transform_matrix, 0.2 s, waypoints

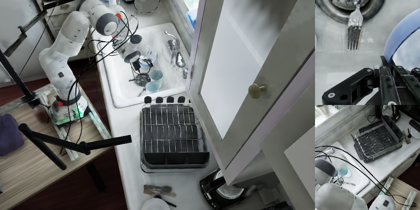R 584 73 -103, 34 9 -94, 18 97 16, 5. Camera -38 -923 1201, 30 44 -84, 82 -57 0
matrix: -0.925 0.176 0.336 0.584 0.219 0.971 0.093 0.073 -0.310 0.160 -0.937 -0.103; gripper: 0.005

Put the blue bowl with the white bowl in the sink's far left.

matrix: -0.924 0.176 0.339 0.586 0.218 0.972 0.092 0.075 -0.313 0.159 -0.936 -0.124; gripper: 0.000
